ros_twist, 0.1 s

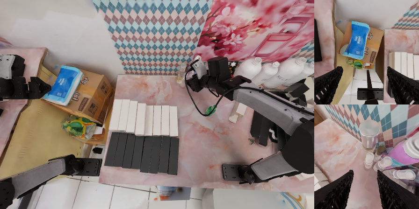R 438 -151 123, 53 47 -71, 65 -76 -2, 50. L 274 445 314, 49 0 -87, 1 -100 0, 94. Camera 67 -3 705, 36 3 -93, 3 -100 -2

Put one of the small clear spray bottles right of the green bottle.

right_twist: {linear: {x: -0.006, y: -0.001, z: -0.003}, angular: {x: 0.00, y: 0.00, z: 0.00}}
right_gripper: {position: 0.050}
left_twist: {linear: {x: 0.000, y: 0.000, z: 0.000}, angular: {x: 0.00, y: 0.00, z: 0.00}}
left_gripper: {position: 0.094}
